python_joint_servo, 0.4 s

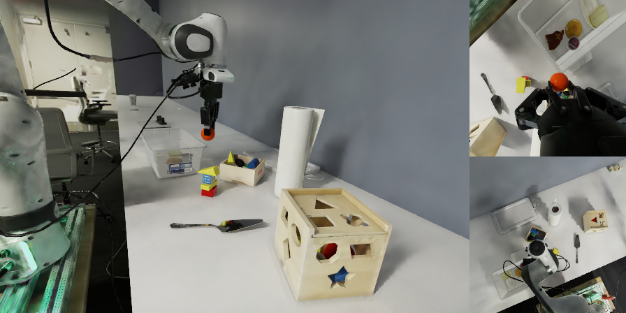R joints 20 -9 -9 -129 4 123 47, 492 118 177, 1 9 -100, 60 80 8, 45. Camera 210 -636 350, 43 85 -31, 90 -44 5
arm.servo_j([0.357, -0.150, -0.151, -2.255, 0.070, 2.147, 0.827])
arm.gripper.move(0.045)

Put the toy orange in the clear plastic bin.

arm.servo_j([0.395, -0.268, -0.083, -2.297, 0.046, 2.044, 0.905])
arm.gripper.move(0.005)
